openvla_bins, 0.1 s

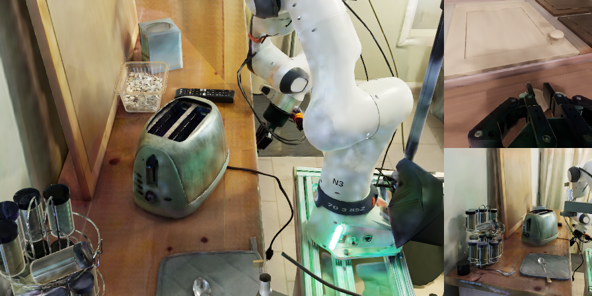R 100 11 1738, -48 81 33, 2 39 -92, 21. Camera 874, 0 -80 -60

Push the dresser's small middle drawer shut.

128 128 128 129 128 128 61
